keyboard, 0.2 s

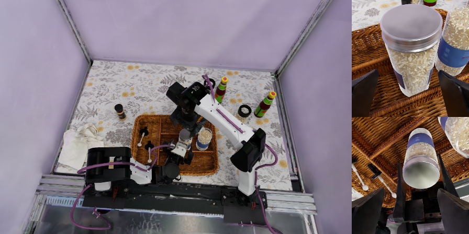R 48 795 386, 5 99 15, 80 5 -60, 75. L 43 898 357, 39 7 92, 92 4 -39, 84. Camera 990, 2 87 49, 100 -2 0

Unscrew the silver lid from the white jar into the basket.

R> w1 k1 e6 j1 L> d1 f2 w4
